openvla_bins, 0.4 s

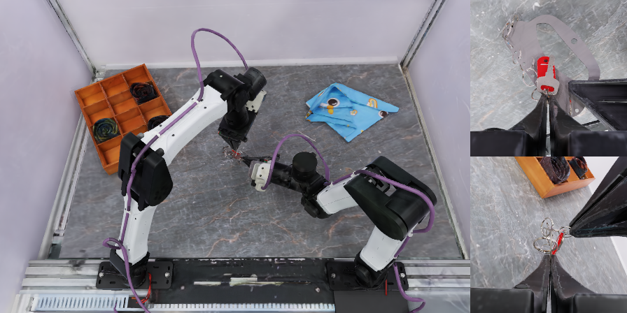R 30 10 954, -90 -30 31, 25 -95 -20, 2. L 3 -34 943, 14 32 94, 89 38 -25, 1. Camera 955, -4 -49 -87

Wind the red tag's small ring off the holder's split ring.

129 129 128 128 128 127 0 128 128 128 128 128 128 0
